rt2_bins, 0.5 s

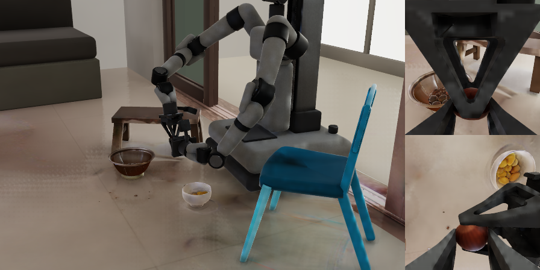R 417 -4 235, -4 24 -97, -14 96 25, 31. L 416 -1 220, 16 -99 0, -99 -16 1, 30. Camera 931 1690 885, -33 -88 -34, -94 35 0

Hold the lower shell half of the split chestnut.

0 128 128 131 128 128 128 138 128 128 128 128 128 128 177
